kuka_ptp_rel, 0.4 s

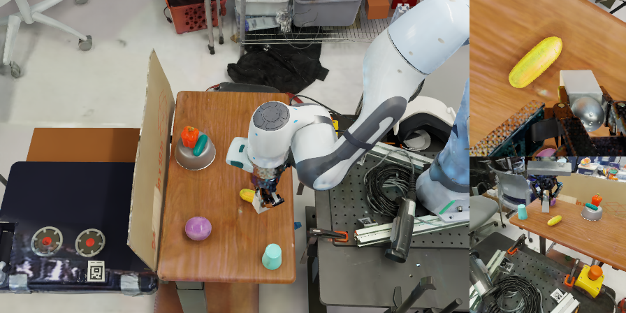R joints -3 7 15 -137 -3 145 -17, 491 111 110, 0 1 -100, -52 85 1, 30. Camera 517 695 1250, 4 -52 -85, -100 -8 0

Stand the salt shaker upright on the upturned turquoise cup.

PTP_REL {A1 3.06, A2 0.04, A3 2.27, A4 1.23, A5 0.21, A6 -1.42, A7 4.69}
GRIP(0.0)
